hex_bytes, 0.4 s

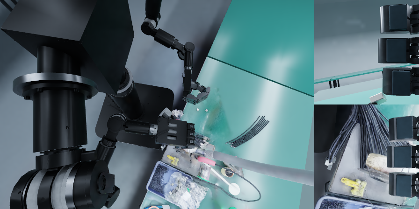R 89 727 114, -12 99 2, -70 -10 71, 31, tips -112 -67 129, -102 -103 127, -78 -122 128, -55 -140 121. L 283 763 315, 99 -5 -13, -13 -53 -84, 11, tips -113 71 126, -91 89 118, -66 106 119, -43 123 111. Base. Camera 920, 0 95 32, 100 0 0

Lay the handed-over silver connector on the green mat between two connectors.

D5B59799877E752E6FBB08008008008008008008008008008008008007757378AACE841E6A8E6F8008008008008008008008008008008008008008007FA
